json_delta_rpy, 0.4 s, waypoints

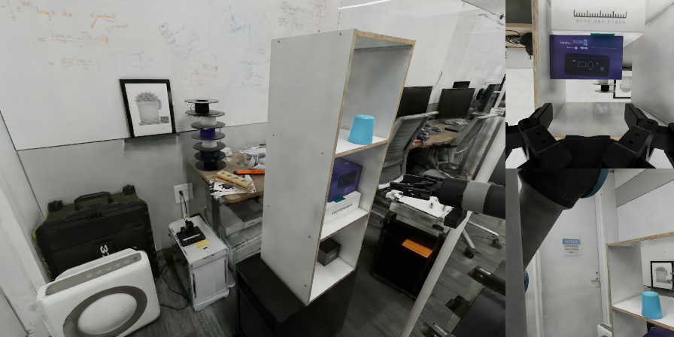R 469 -208 -90, 98 8 -17, -8 100 0, 85. Camera 171 509 217, 77 -49 -40, -52 -85 3

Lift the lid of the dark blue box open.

{"arm": {"position": {"x": 109.0, "y": 3.9, "z": -57.6}, "rotation": {"roll": 0.0, "pitch": 7.1, "yaw": -1.0}}}
